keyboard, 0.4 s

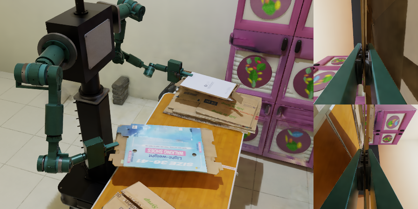R -212 1088 1221, 84 4 54, 4 -100 1, 3. L 227 1022 1837, 87 1 -50, 0 100 0, 5. Camera 1211, 0 56 83, 100 0 0

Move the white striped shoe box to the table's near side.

R> d14 r50 s5 i2 l4 x3 L> d1 x5
